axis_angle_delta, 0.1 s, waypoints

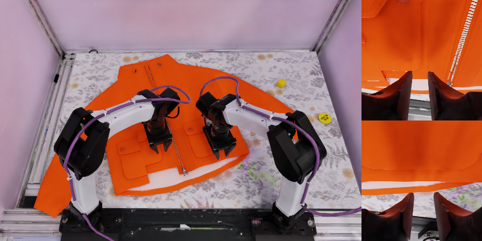R 227 -121 54, 0 -1 -100, 35 -94 1, 30. L 245 92 58, 4 2 -100, 30 -95 -1, 21. Camera -173 0 971, 50 2 -86, 1 -100 -2

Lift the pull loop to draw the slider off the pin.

right position: -2.3 2.5 1.4; rotation: 0.42 -0.83 -0.36 5.4; gripper: 2.9
left position: 2.8 4.4 3.2; rotation: 0.27 -0.96 0.04 11.5; gripper: 2.2
